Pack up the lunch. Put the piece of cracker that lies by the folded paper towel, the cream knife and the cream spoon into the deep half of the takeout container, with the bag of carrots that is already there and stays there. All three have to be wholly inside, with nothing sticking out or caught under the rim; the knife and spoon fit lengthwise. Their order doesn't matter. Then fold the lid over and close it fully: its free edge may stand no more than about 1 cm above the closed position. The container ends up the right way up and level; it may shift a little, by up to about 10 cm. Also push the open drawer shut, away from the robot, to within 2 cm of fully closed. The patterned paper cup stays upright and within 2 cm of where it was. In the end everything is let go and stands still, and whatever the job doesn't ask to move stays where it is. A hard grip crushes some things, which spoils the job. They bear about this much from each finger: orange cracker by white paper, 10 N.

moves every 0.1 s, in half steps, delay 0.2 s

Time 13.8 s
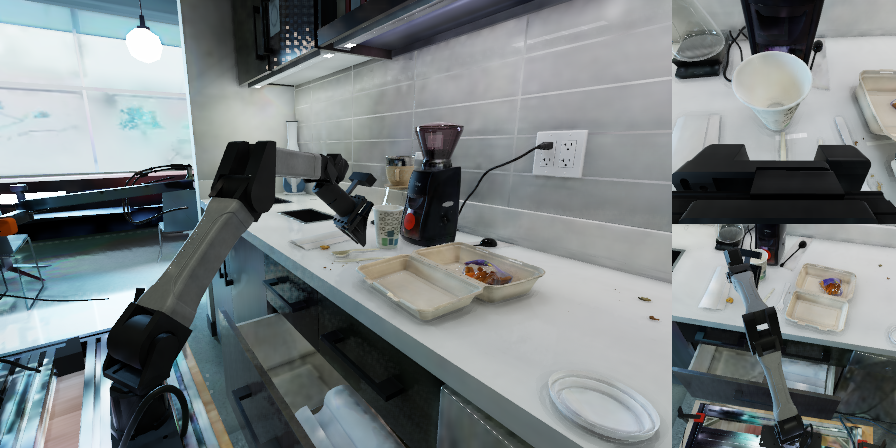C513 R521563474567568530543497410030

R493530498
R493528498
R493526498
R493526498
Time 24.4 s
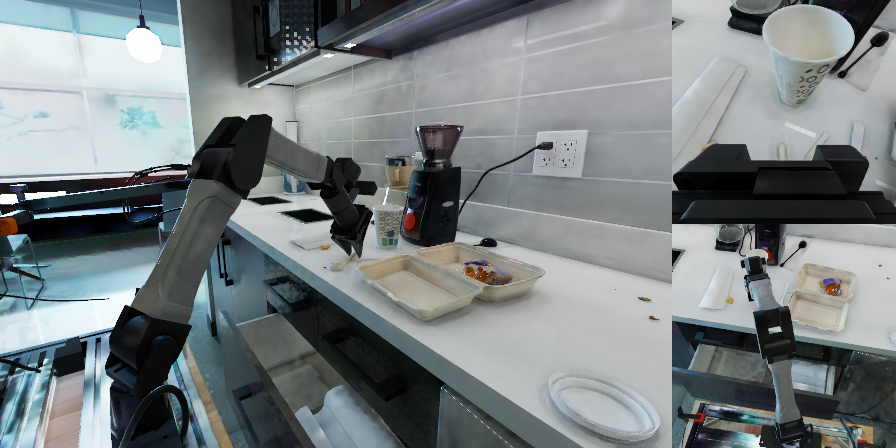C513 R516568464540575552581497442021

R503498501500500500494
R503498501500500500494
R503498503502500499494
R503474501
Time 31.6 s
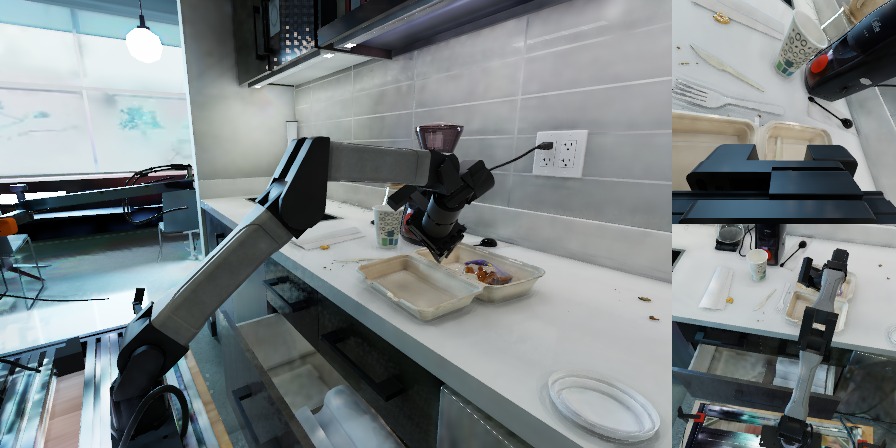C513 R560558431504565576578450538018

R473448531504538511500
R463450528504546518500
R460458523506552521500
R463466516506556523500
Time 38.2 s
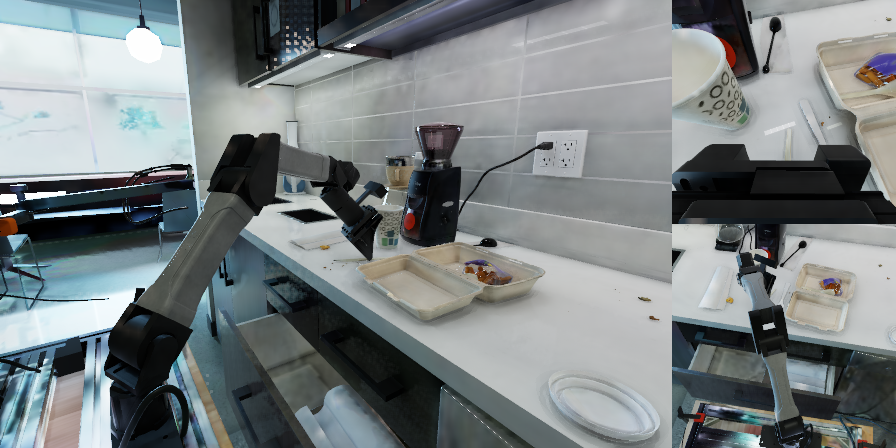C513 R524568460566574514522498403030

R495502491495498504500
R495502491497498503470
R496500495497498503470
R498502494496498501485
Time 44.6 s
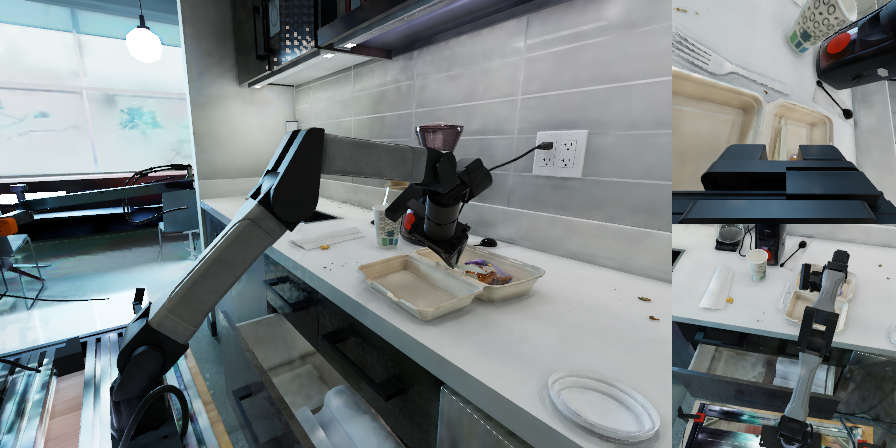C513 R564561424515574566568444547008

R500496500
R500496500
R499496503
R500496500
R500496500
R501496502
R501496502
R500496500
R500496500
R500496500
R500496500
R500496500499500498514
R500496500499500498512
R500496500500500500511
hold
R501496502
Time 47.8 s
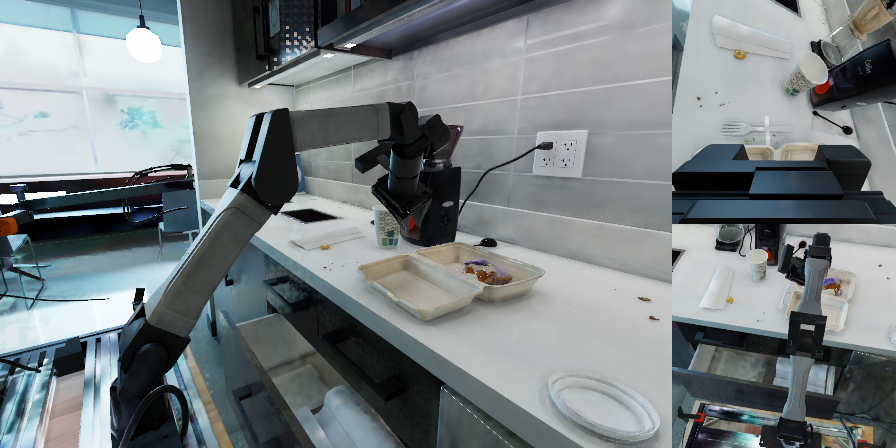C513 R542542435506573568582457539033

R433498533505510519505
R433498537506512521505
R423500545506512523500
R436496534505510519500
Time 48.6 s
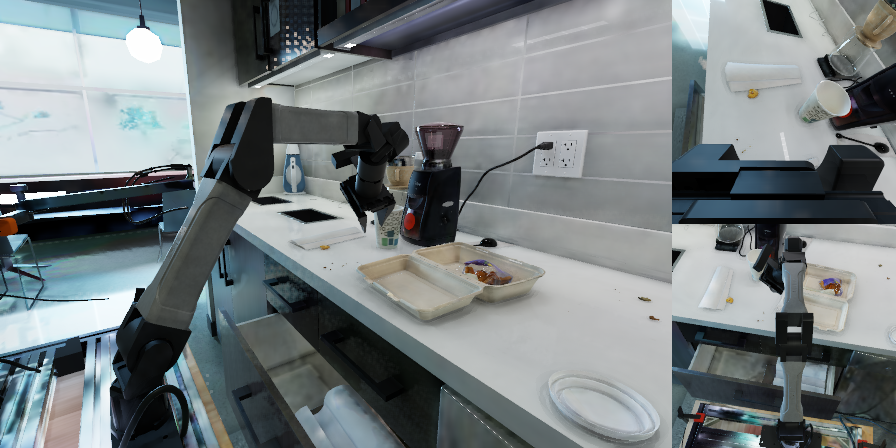C513 R523546449498571571591473531044

R438508533503510520500
R440510539506512521500
R434516547506512523500
R441510532503508520500
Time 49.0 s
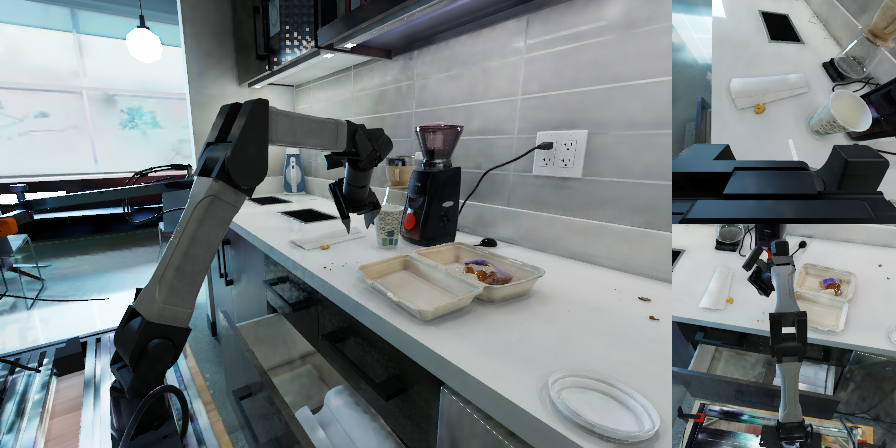C513 R515549457494569573595480526046

R442516534501510521500
R444522540504510522500
R442534545503512525500
R446536533499508522500
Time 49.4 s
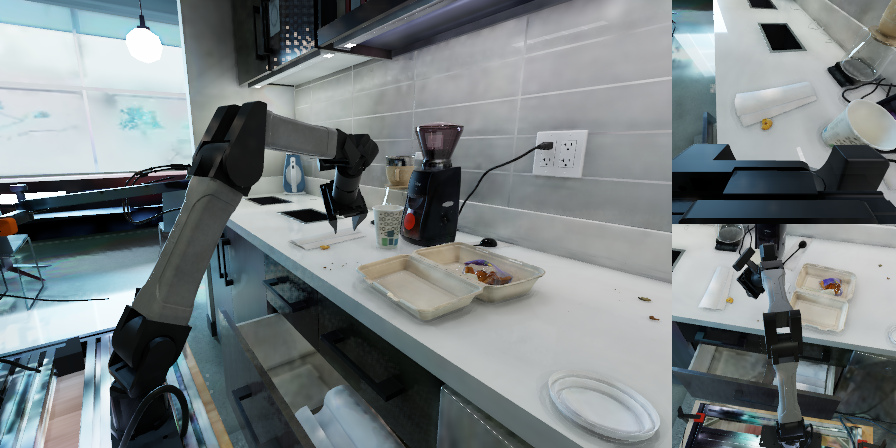C513 R507551465491565575597487522046

R455542527496508518500
R466548523495506515500
R470552522494506513500
R473560518491504512500
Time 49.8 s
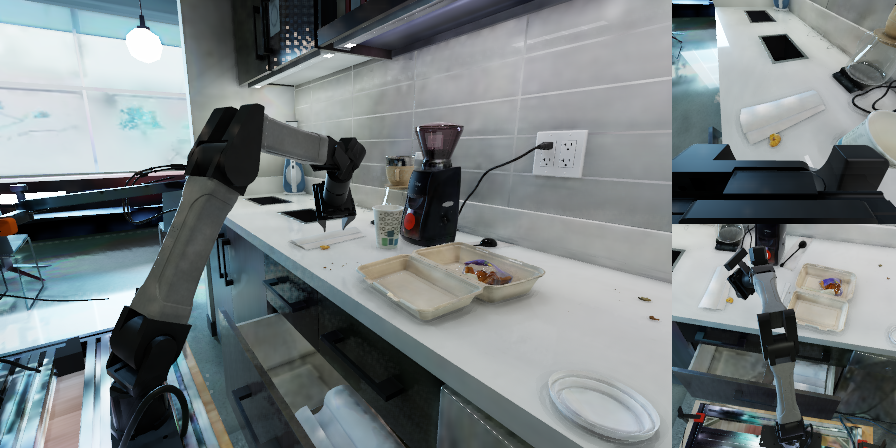C513 R500552472489561578598493519046

R477566513489504510500
R484564510488504509500
R490560508489504506500
R493556509491504503500
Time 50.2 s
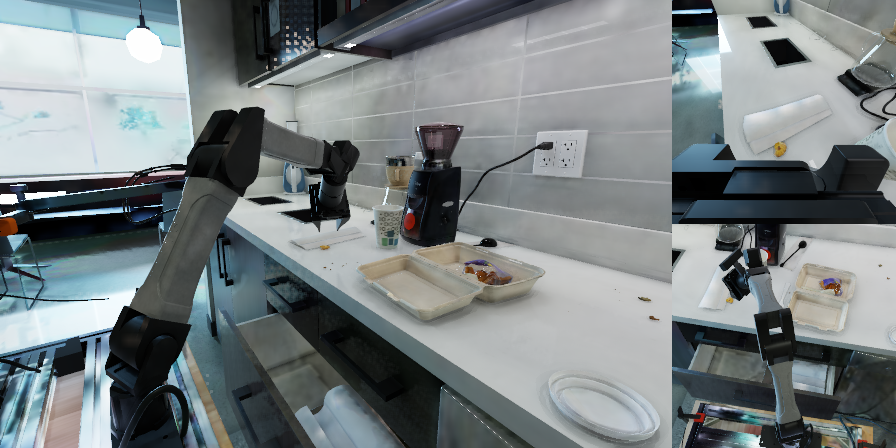C513 R497553476487560579598497518046

R493552509492504503500
R493552509492504503500
R492552507491504503500
R494554500489504504500
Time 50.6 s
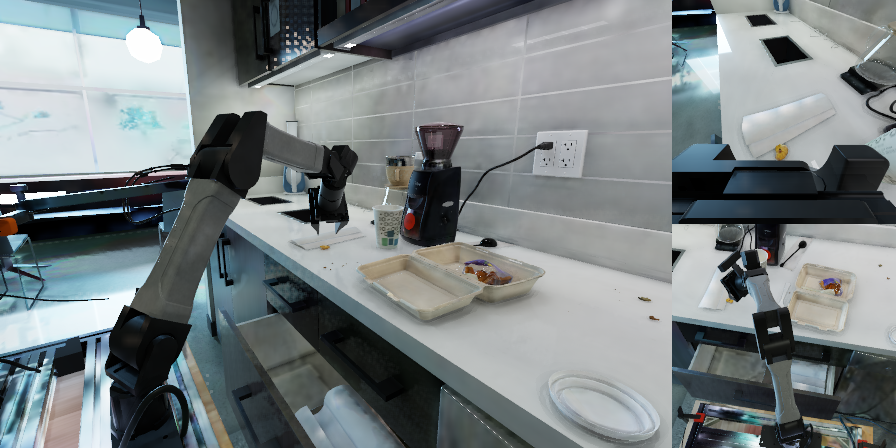C513 R496556478487560579598497518046

R496550499491504503500
R497542499491504503500
R497540497492502501500
R497540497492502501500
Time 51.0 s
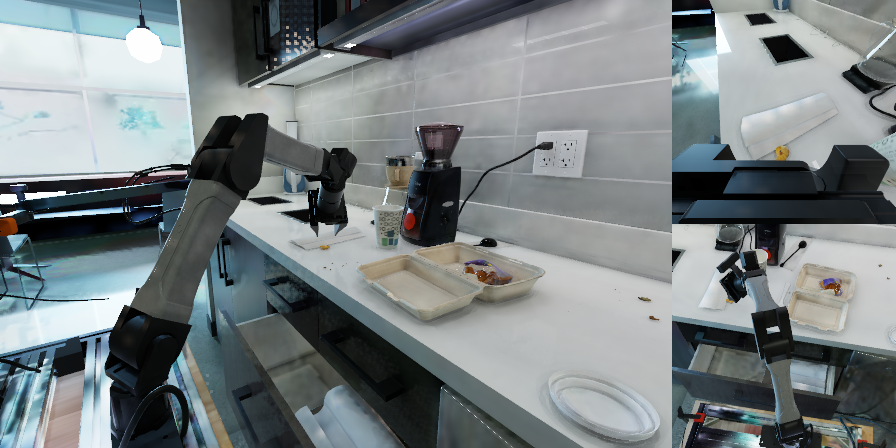C513 R496557479487560579598498517046

R497540497492502501500
R497538497492502503500
R497530497494502502500
R499514498
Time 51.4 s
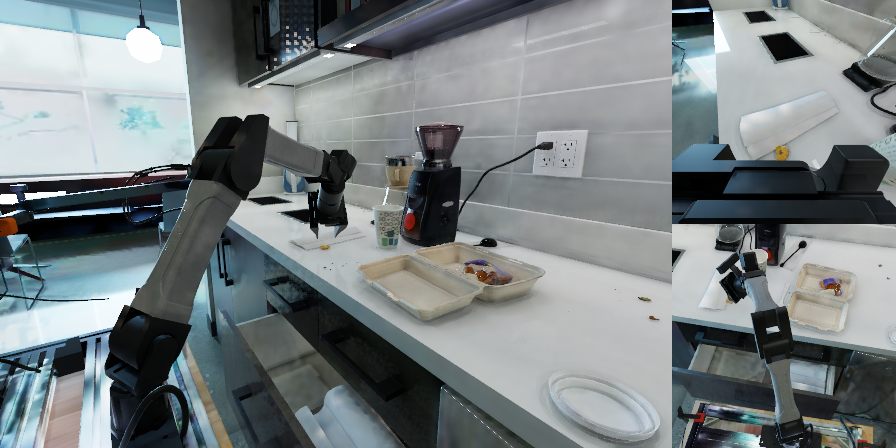C513 R496558479488561578599498517046

hold
R501494502
R500494500
R498494501
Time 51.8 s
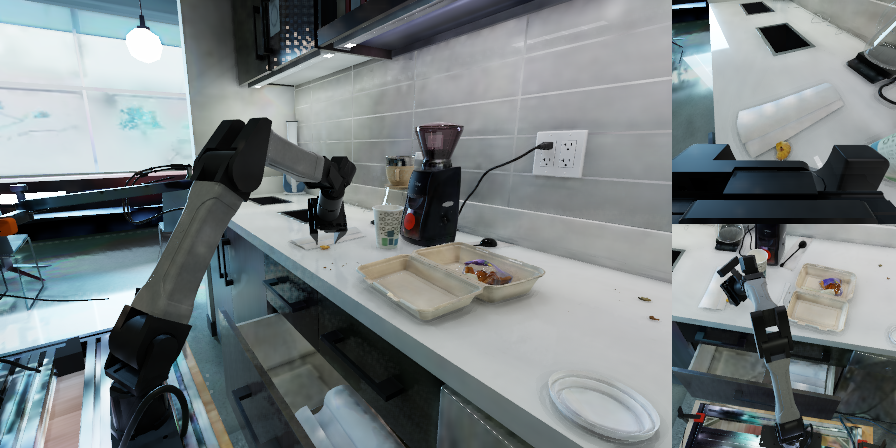C513 R495563478488563576599500516046

R498494501
R500496500
R500496500
R500496500
R500496500
R500496500
R500496500
R500496500
R500496500
R500496500
R500496500
R500496500
R495500517
R492504531
R492504531
R494508536
R502508535
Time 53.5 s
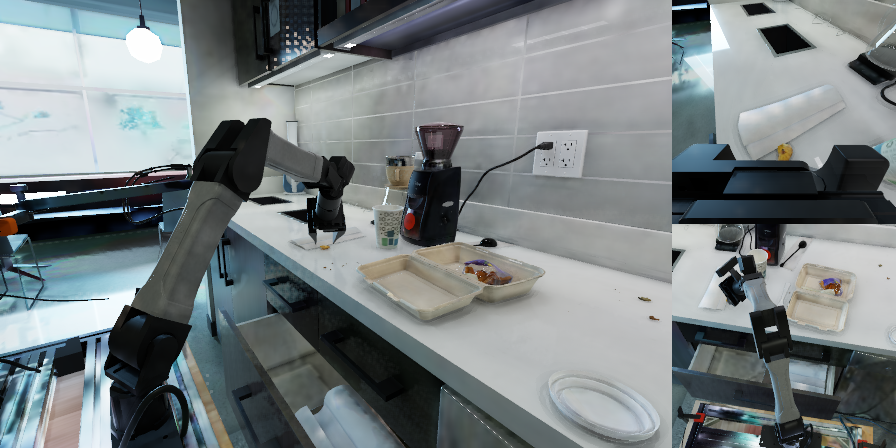C513 R494563480487563576599500517046

R506508534
R506506528
R508508521
R509510518
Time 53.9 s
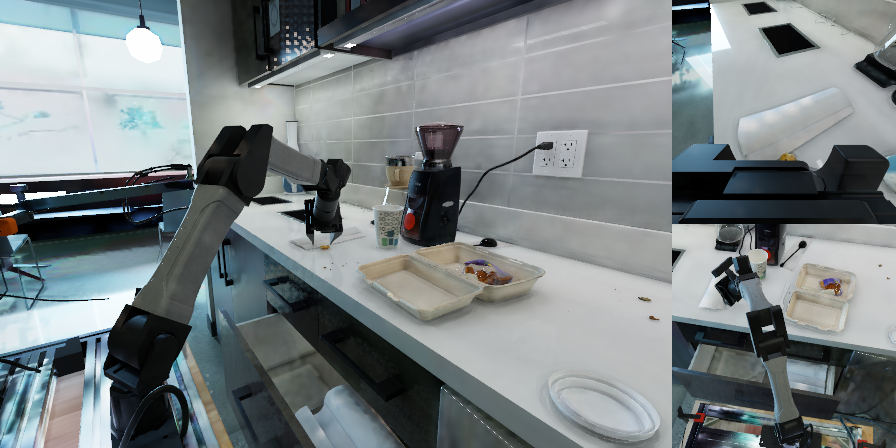C513 R492565484487563576599501517046

R510508516
R509514512
R506522511
R505524509
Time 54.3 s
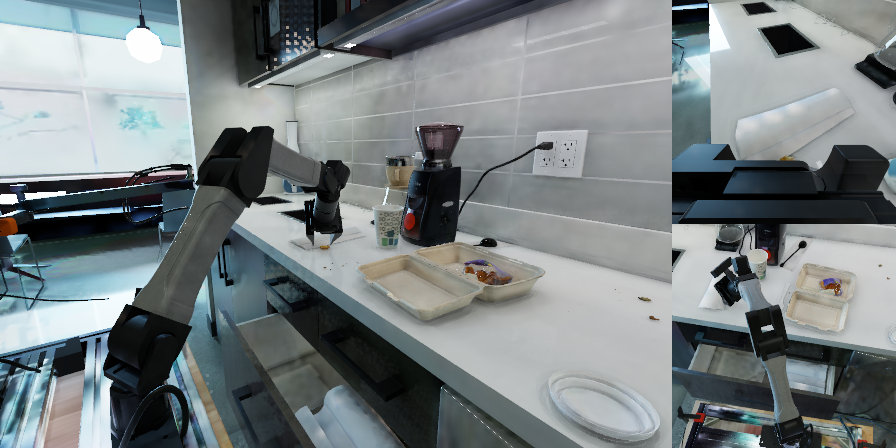C513 R492565485487563577599500517046

R503526503
R503528501494500502500
R503526501
R503524501
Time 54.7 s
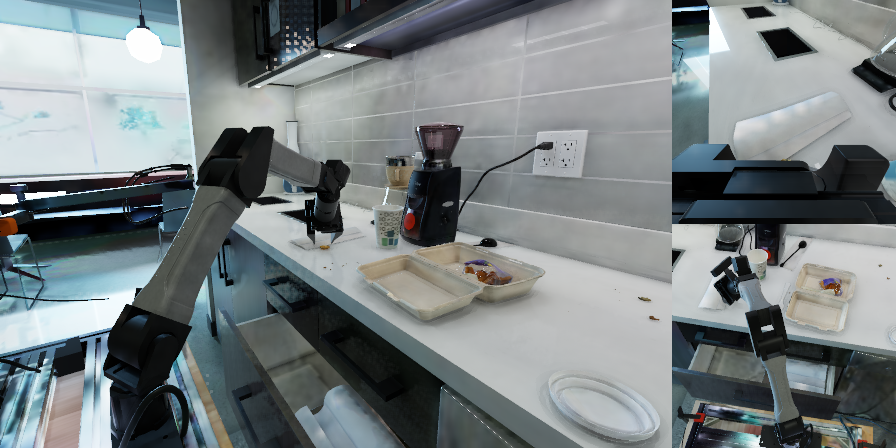C513 R493565486488561578599499517046

R503522501
R503516501
R503506503
R501504504
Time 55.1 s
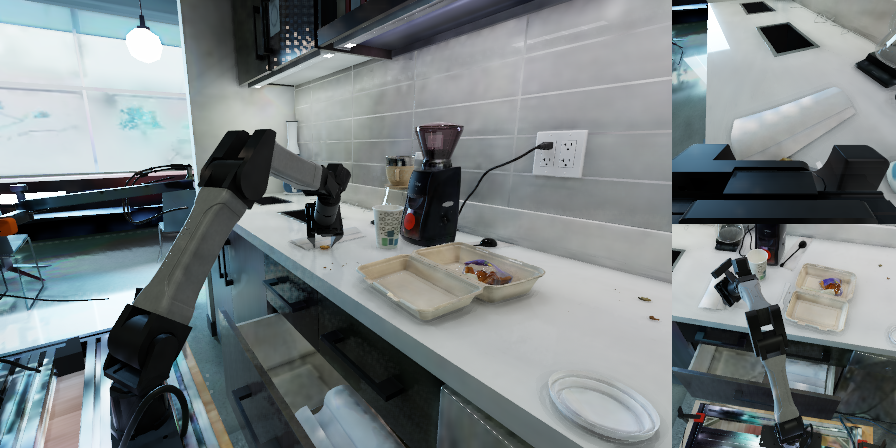C513 R493567486487563577599500517046

R501504504
R501504502500502500495
R500504500500502500495
R500504500498500501495
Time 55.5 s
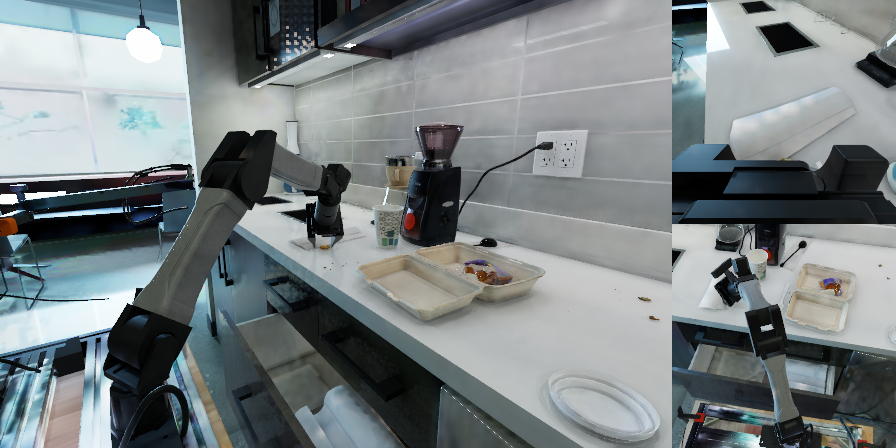C513 R493568486487563577599500517046

R497502499498500501495
R498502501500500500495
R496502499501498502495
R493502498499498503495
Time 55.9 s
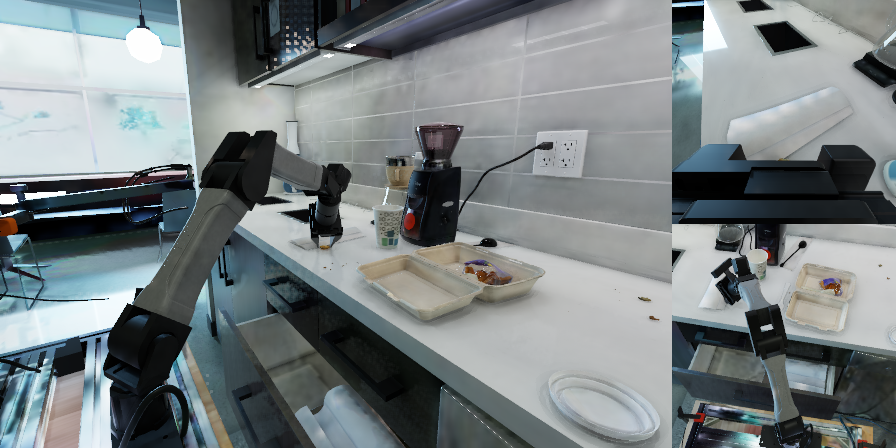C513 R494568486489563577599499515033

R495502498499498503495
R493502498
R493502498
R495502498
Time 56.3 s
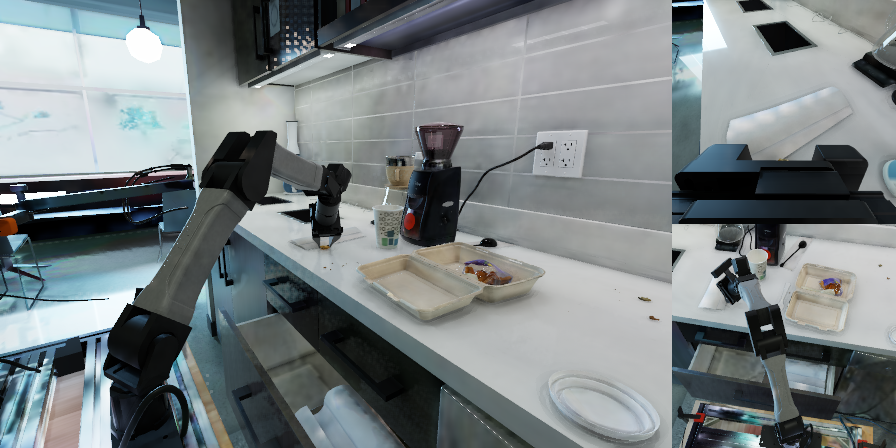C513 R494568486489563577599499515027

R495502498
R494502500
R496502499
R496502499
R496502499
R496502499
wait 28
R498502501500500500506
R498502501500500500506
hold
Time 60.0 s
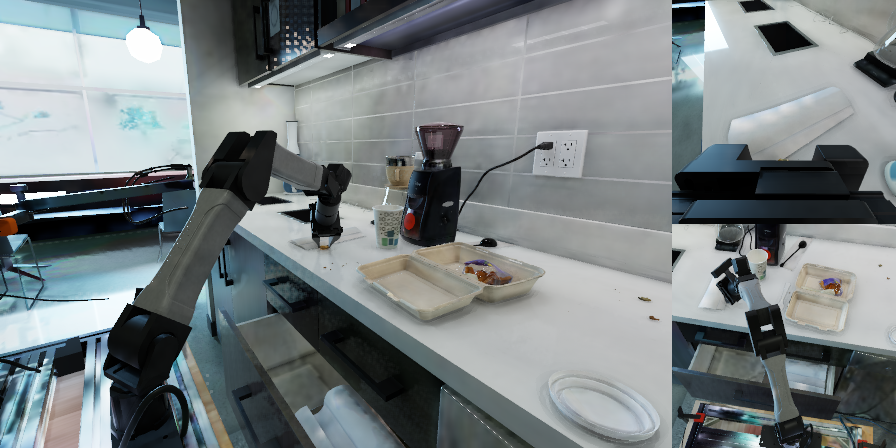C513 R494568486488563577599499516028

hold
hold
hold
R503502501499502498491
R503502501499502498491
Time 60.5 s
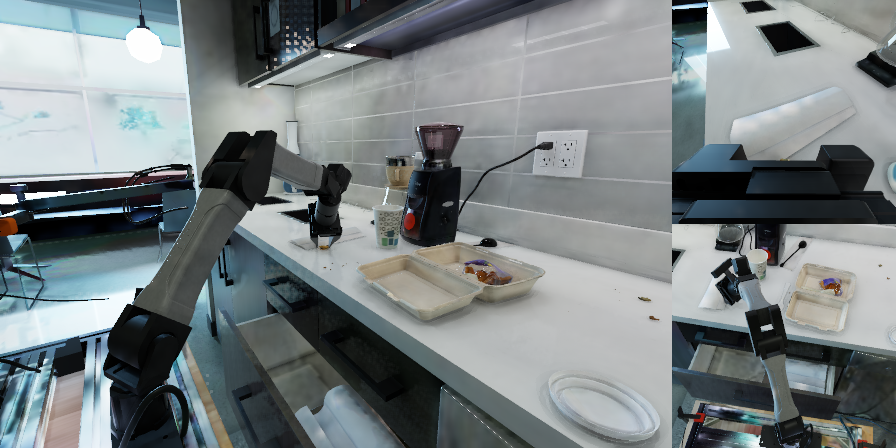C513 R493568486487563577599500517033

R503502501
R508502499
R512502498499504496500
R512502498499504496500
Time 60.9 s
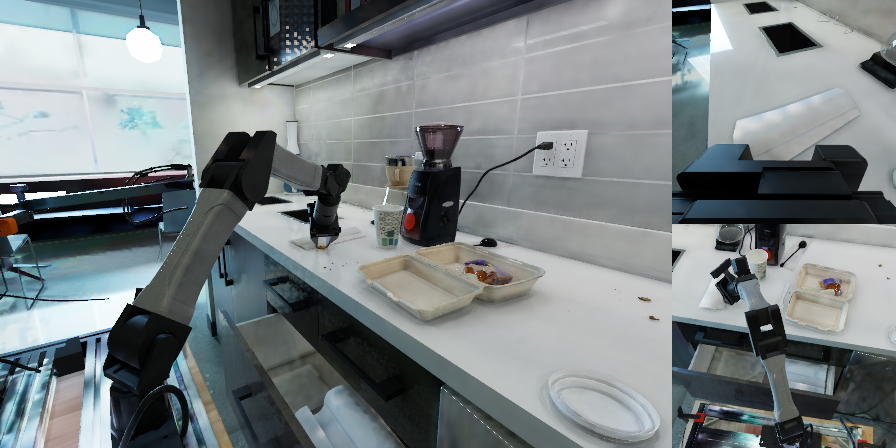C513 R492568486485563577598501518025

R512502498499504496500
R512502498
R510502498
R510502498
R510502498
R508502499
R508502499
R508502499
R507478495
R506454493
R523416481501506497500
R541378479507508495500
R561370480514518493500
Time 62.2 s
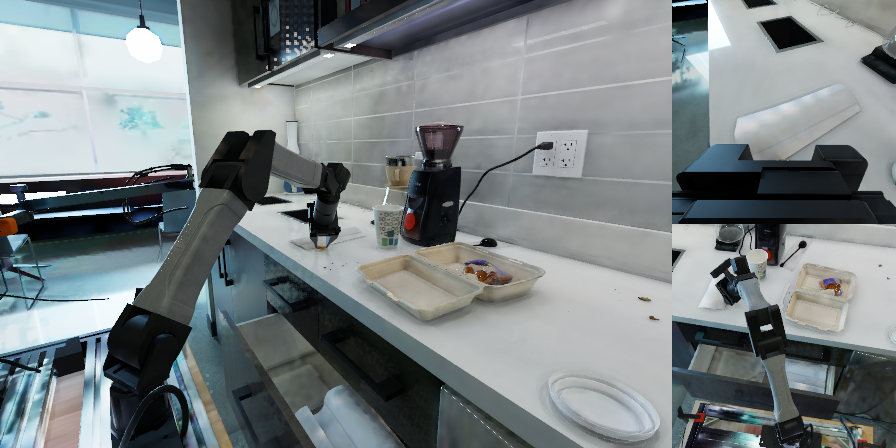C513 R492567484486566573599503517026

R586374479520528491500
R582396468516532492500
R581390464516534492500
R578380463518534491500
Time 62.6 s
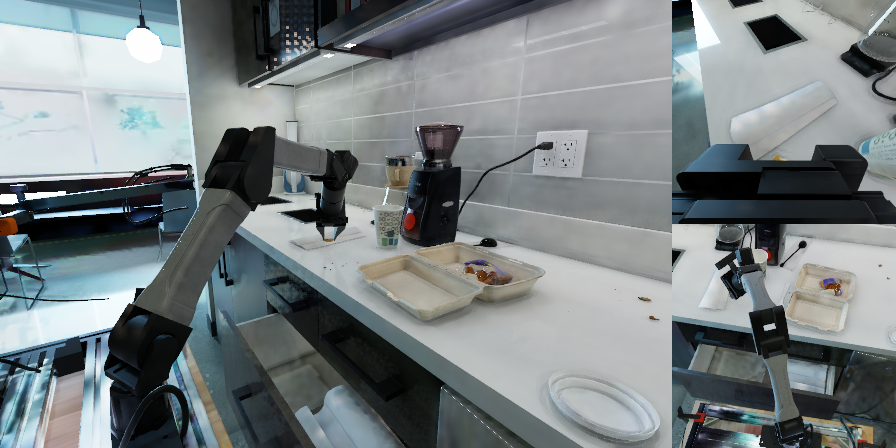C513 R499561480493569572600503507026

R571372466519532489500
R578364463521534488500
R555368476523524487500
R557370471522526485500
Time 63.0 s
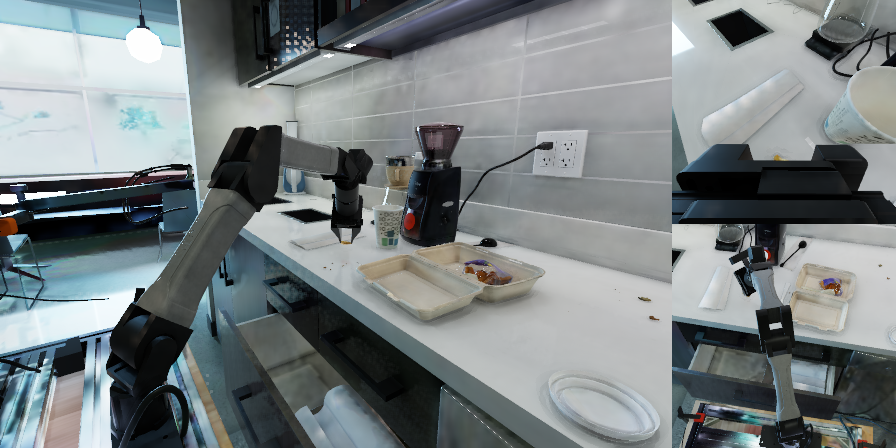C513 R511561474505571570599504489026

R555374469520526486500
R569376462520530486500
R581376453520536486500
R578378452520534486500
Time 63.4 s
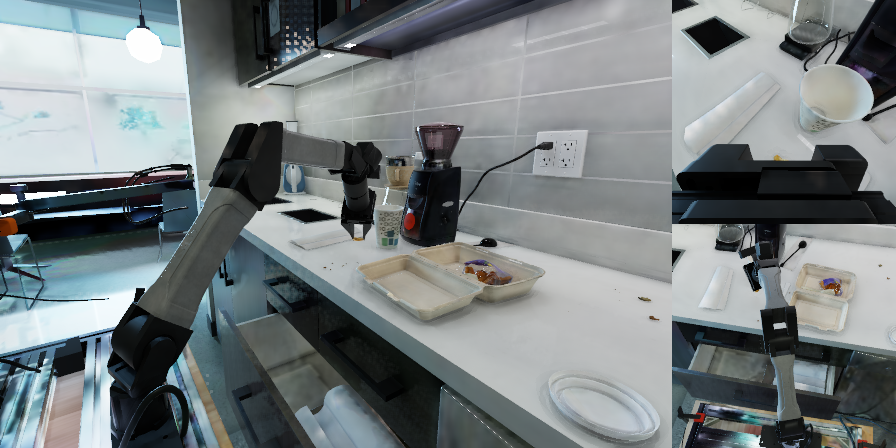C513 R519557469516571568597502475026

R578382450520536484500
R576384451518536485500
R569386456518532485500
R576390453520534484500
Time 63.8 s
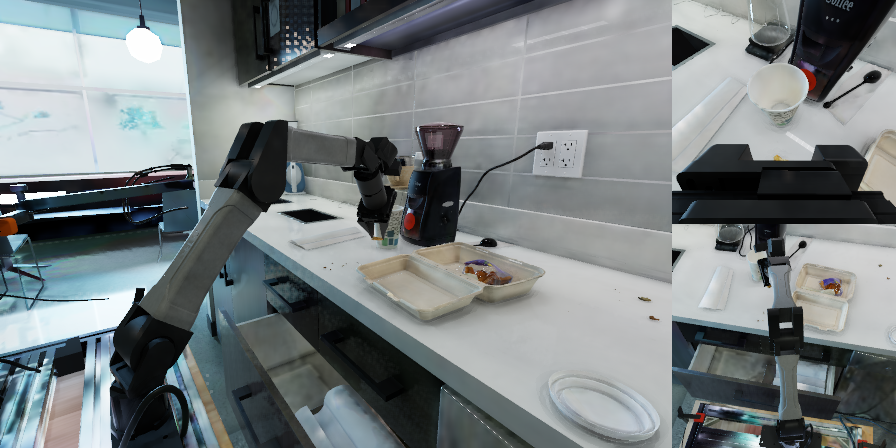C513 R531555461529571564590501457026

R580408450516536486500
R573420450515534488500
R576430453515534488500
R579454454511536490500
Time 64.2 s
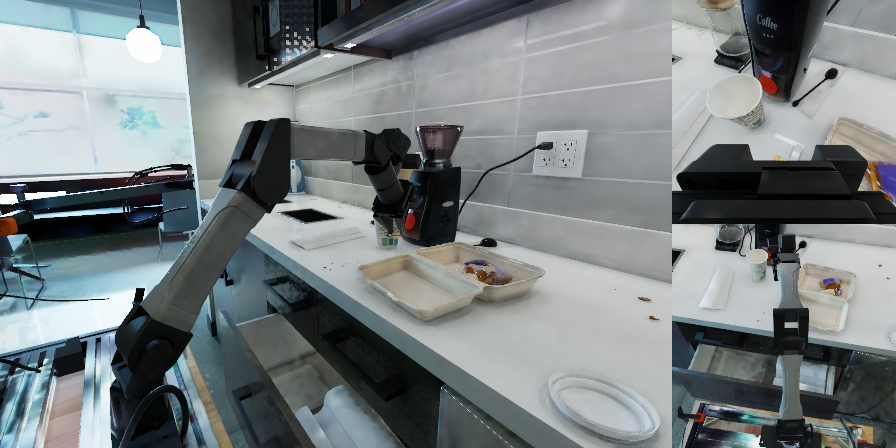C513 R542550454543569558581499441026

R575466460510534492500
R577482461510534492500
R578492463510536492500
R575488466510534492500
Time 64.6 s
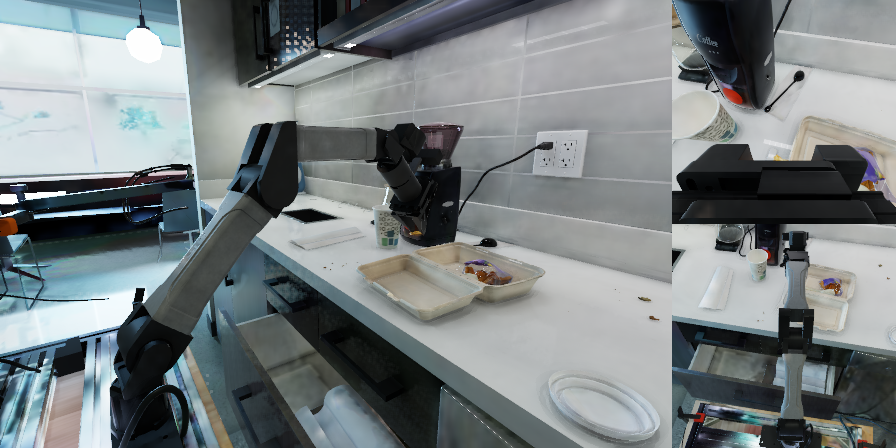C513 R553549447555568549569497428026

R573494473511530490500
R567494480511524490500
R560494484511518490500
R545482490510512492500
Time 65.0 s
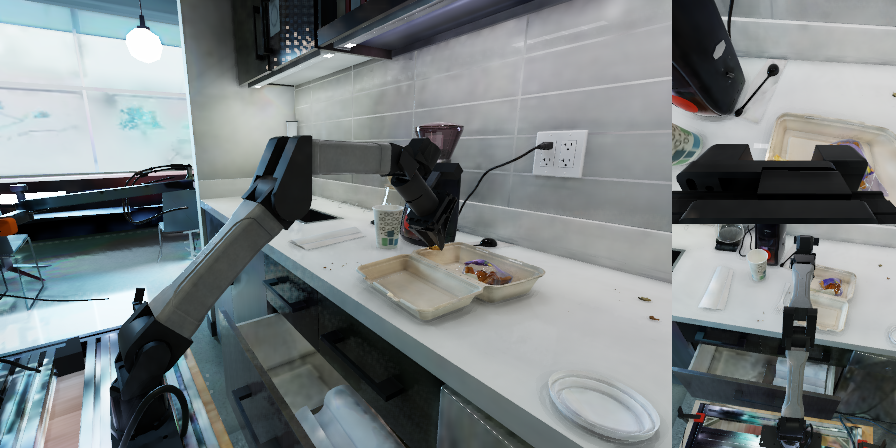C513 R563557441562568538556496417026

R538478493511506490500
R533470498513502489500
R529472498511500490500
R521486494507498495500
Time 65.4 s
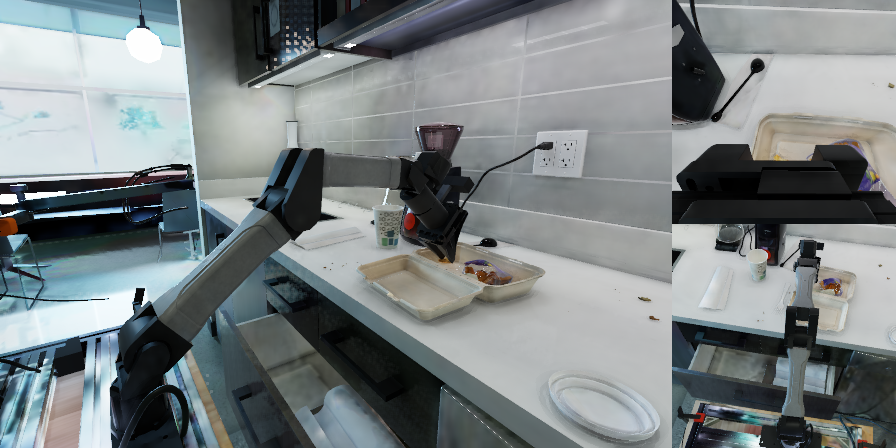C513 R568563439564569534550496413026

R518490496507498495500
R516492498507498495500
R515488499507498495500
R512492498507498495500
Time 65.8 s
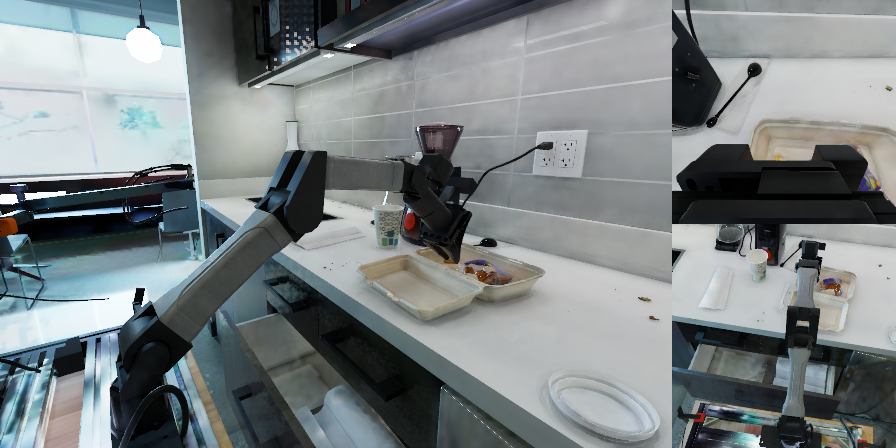C513 R571563439567566534549496413026

R512500498506498498500
R509500495
R509490495506498498500
R509482495506498498500
